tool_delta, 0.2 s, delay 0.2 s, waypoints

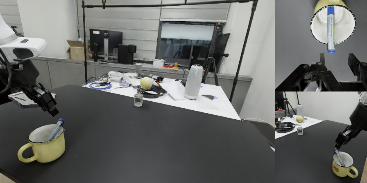R -259 213 370, 20 92 33, -84 0 54, 46. Camera 370, 2 34 94, 100 -6 0

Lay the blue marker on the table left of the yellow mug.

R499497534499501500501
